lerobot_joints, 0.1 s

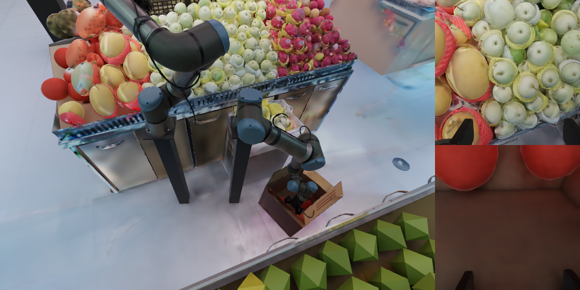R joints -184 -213 -50 -25 76 -39, -223 -635 315, -22 30 -93, -80 -61 0, 87. L joints -45 -53 -110 -86 72 41, 367 296 1469, 47 1 -88, 1 -100 0, 88. Camera -745 -70 1891, 59 -1 -80, -1 -100 0
{"right_j1.pos": -183.6, "right_j2.pos": -213.4, "right_j3.pos": -50.3, "right_j4.pos": -25.0, "right_j5.pos": 75.9, "right_j6.pos": -38.6, "right_grip.pos": 99, "left_j1.pos": -45.1, "left_j2.pos": -53.3, "left_j3.pos": -109.9, "left_j4.pos": -86.4, "left_j5.pos": 72.4, "left_j6.pos": 40.6, "left_grip.pos": 100}

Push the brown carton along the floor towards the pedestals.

{"right_j1.pos": -184.0, "right_j2.pos": -213.3, "right_j3.pos": -51.1, "right_j4.pos": -24.5, "right_j5.pos": 75.7, "right_j6.pos": -39.0, "right_grip.pos": 100, "left_j1.pos": -45.1, "left_j2.pos": -53.3, "left_j3.pos": -109.9, "left_j4.pos": -86.4, "left_j5.pos": 72.4, "left_j6.pos": 40.6, "left_grip.pos": 100}
